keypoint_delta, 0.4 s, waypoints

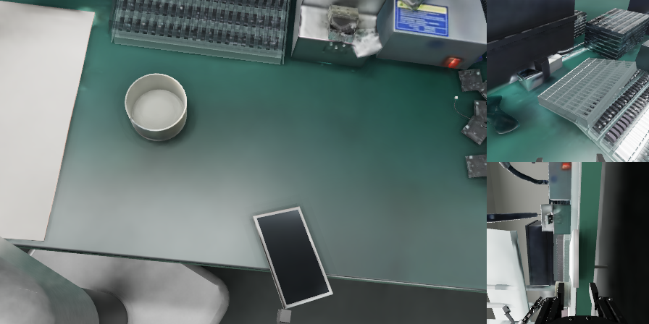R 122 870 -7, 17 0 99, 0 100 -1, 32. L -268 707 561, 59 58 56, 68 1 -73, 70. Camera 873, 7 96 27, 100 -7 0

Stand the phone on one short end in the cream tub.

R513498546500503499500494500
